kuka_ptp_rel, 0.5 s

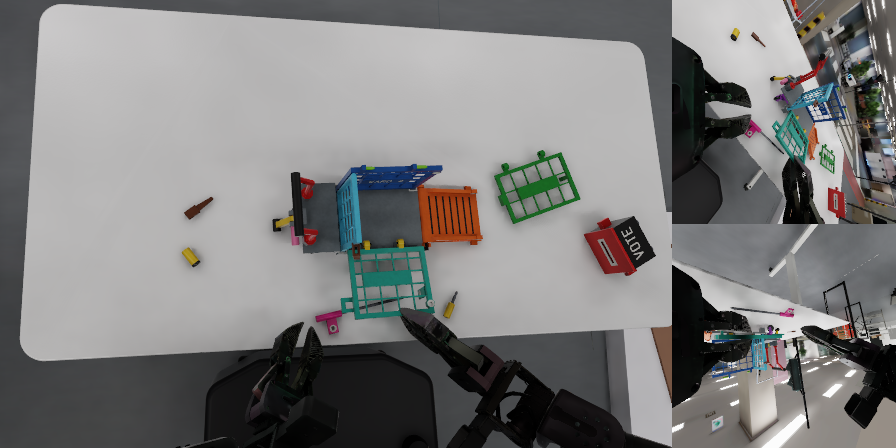R joints -5 -59 74 -110 52 13 -35, 276 -61 71, 65 75 -13, 19 0 98, 8. L joints -11 67 -82 -136 37 14 53, 251 106 55, 73 -31 -61, -51 -84 -19, 16. Camera 300 194 843, 15 -18 -97, -3 -98 18

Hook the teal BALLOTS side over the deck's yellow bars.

R: PTP_REL {A1 -0.11, A2 0.07, A3 0.06, A4 0.20, A5 -0.08, A6 -0.08, A7 -0.09}
R: GRIP(0.0)
L: GRIP(16.1)
